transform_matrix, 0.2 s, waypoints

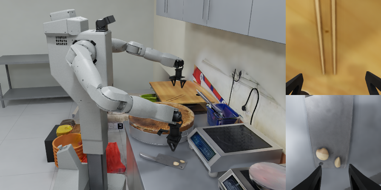R 590 -309 98, 1 0 -100, 32 95 0, 40. L 617 593 201, 0 -3 -100, -76 65 -2, 89. Camera 563 -1684 935, -11 93 -34, 99 12 0
right matrix: -0.946 0.324 0.007 0.590 0.324 0.946 -0.001 -0.309 -0.007 0.002 -1.000 0.098; gripper: 0.040
left matrix: -0.648 -0.761 -0.004 0.617 -0.761 0.648 -0.032 0.593 0.027 -0.017 -0.999 0.201; gripper: 0.089

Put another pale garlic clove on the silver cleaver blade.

right matrix: -0.957 0.290 0.007 0.572 0.290 0.957 0.000 -0.282 -0.006 0.002 -1.000 0.114
left matrix: -0.649 -0.761 -0.005 0.617 -0.760 0.649 -0.031 0.593 0.026 -0.016 -1.000 0.201; gripper: 0.090
